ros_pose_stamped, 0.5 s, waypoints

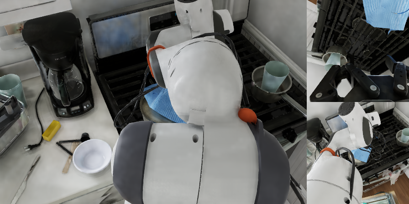R 452 -210 311, 29 -32 -90, 76 65 1, 69. Camera -243 115 969, 64 -14 -76, -22 -98 -1
pose: {position: {x: 0.4516, y: -0.2098, z: 0.3110}, orientation: {x: 0.410, y: 0.884, z: -0.088, w: 0.205}}
gripper: {position: 0.0692}

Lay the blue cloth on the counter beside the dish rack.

pose: {position: {x: 0.4360, y: -0.1129, z: 0.3013}, orientation: {x: 0.412, y: 0.885, z: -0.093, w: 0.198}}
gripper: {position: 0.0700}
